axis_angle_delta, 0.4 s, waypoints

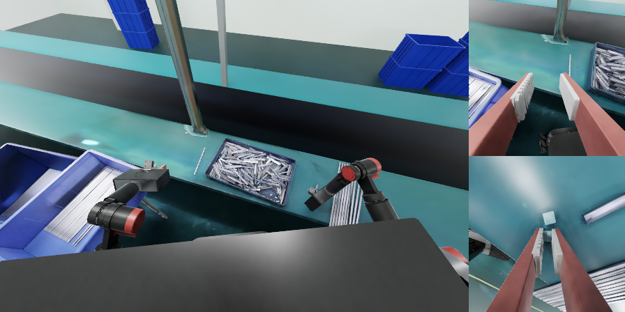R 315 -389 13, -1 1 -100, 44 -90 -1, 9. L 469 263 191, 78 -9 -61, -10 -99 1, 30. Base. Head -6 54. Camera 106 -7 743, 58 -5 -81, -9 -100 0

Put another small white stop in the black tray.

right position: 10.6 6.4 8.9; rotation: 0.54 0.84 0.07 0.3; gripper: 0.0
left position: 0.0 0.0 0.0; gripper: 3.0
head: 0.0 -0.1
